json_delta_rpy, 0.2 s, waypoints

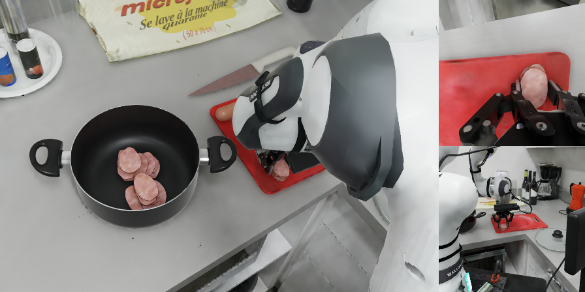R 543 -50 19, 0 0 -100, -35 94 0, 41. Camera 9 199 857, 57 -12 -81, -6 -99 10

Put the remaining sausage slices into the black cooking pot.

{"arm": {"position": {"x": -3.2, "y": 0.4, "z": 0.0}, "rotation": {"roll": -0.1, "pitch": 0.4, "yaw": 0.1}, "grip": 0.02}}
